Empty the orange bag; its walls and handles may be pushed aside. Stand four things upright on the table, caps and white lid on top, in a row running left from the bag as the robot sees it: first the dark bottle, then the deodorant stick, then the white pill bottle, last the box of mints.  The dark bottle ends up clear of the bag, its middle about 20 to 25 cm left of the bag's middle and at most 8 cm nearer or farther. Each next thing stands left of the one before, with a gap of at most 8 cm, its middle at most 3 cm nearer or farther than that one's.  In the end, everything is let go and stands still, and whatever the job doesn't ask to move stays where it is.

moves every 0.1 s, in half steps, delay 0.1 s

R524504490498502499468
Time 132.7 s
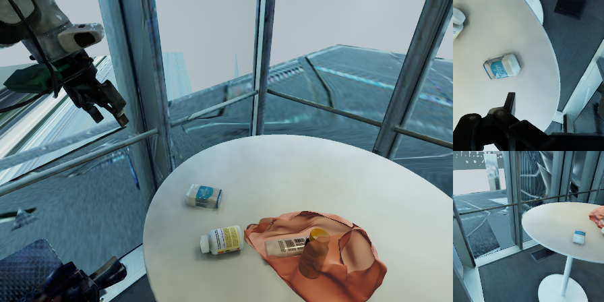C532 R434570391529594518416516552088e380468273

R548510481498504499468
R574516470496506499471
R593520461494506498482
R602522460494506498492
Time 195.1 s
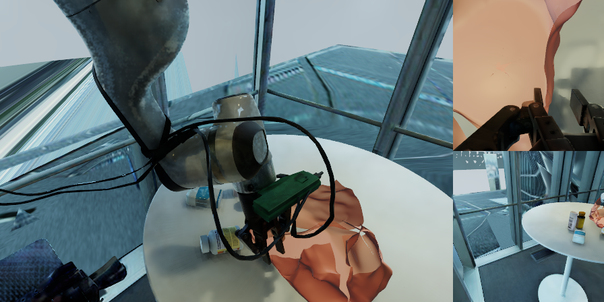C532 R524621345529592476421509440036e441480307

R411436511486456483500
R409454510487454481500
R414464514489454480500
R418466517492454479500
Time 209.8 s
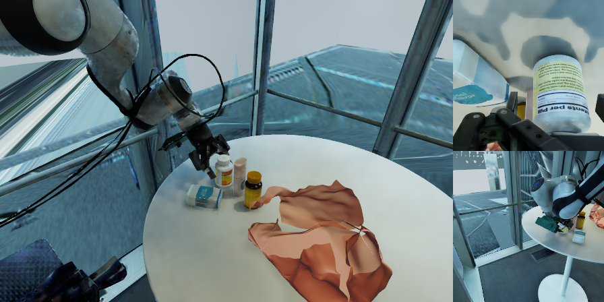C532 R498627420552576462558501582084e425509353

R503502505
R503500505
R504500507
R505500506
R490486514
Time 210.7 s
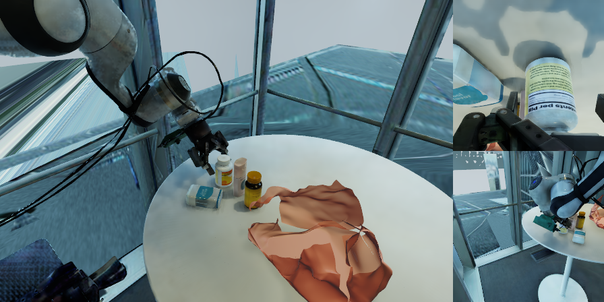C532 R495623426553577465557499583084e423507353

R407408463497476503500
R418434417497468503500
R432458386497462503500
R447478384497466503500
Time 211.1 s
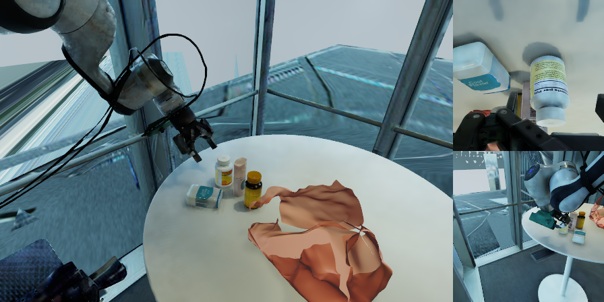C532 R485614425557577471546499589084e418498348

R452498387498470506500
R459506402501474504500
R465508414501478502500
R475504432502484501500
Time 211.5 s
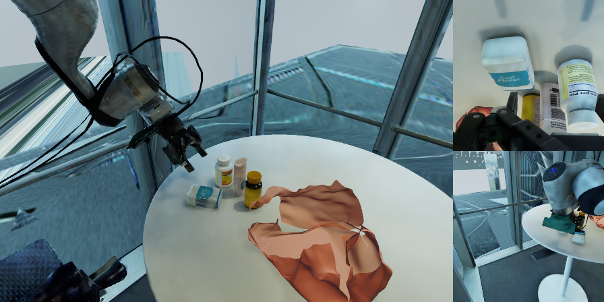C532 R480616413559578478533502595084e416489340

R477500443502486501500
R481498452504488501500
R484496457504490501500
R485496460504492499500
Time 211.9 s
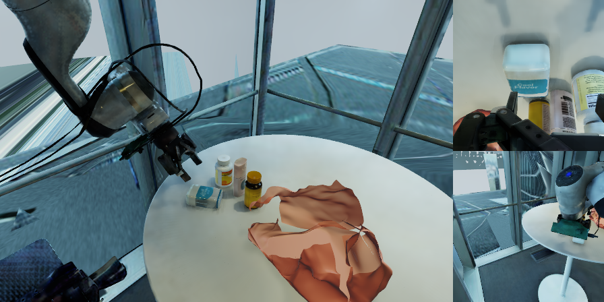C532 R477619408559579482526502597084e416486337

R488494463504494499500
R488494465504494499500
R489494467504494499500
R489492467504494499500
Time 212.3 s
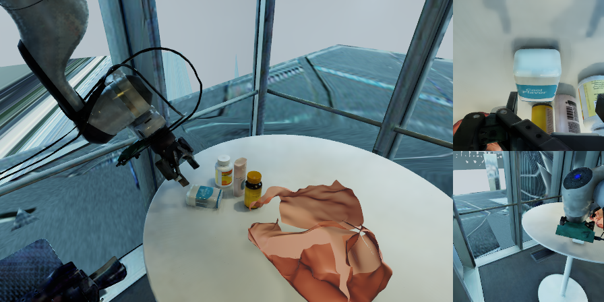C532 R476620405560579484523502597084e415484336

R492490472
R492488477
R495486482
R496484484
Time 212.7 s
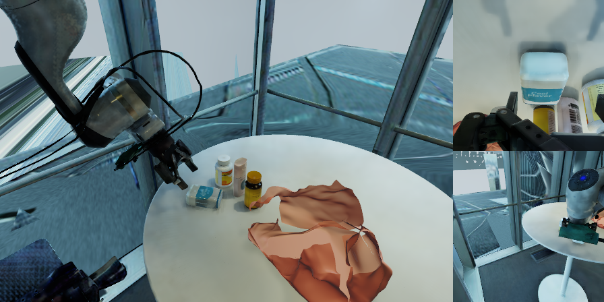C532 R475621404560579485521502598084e415484335

R496484484
R496484484
R496486484
R497490489
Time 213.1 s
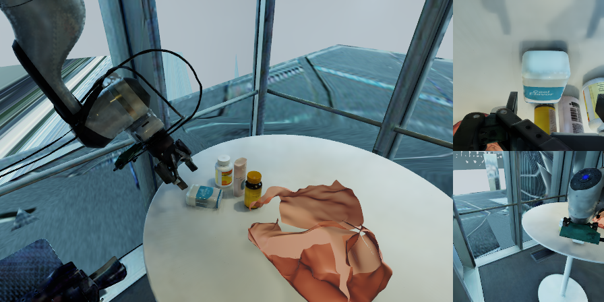C532 R475620402560579486521501598084e415483334

R498494493
hold
hold
R501502504
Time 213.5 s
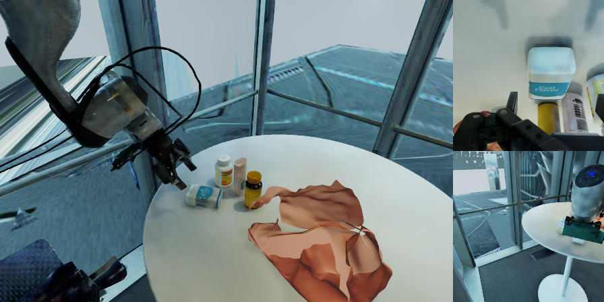C532 R475619401560579487521500598084e415481332

R501502504
R501502504
R501504504
R501504504
R501504504
R503504503
R503504503
R518520503
R530536505
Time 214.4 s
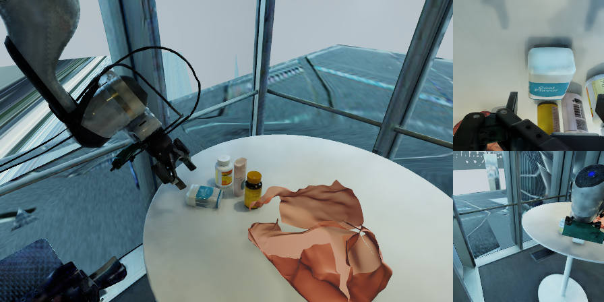C532 R475619401560579487521500598084e415482333

R544554501
R553566497
R550568494
R546562493
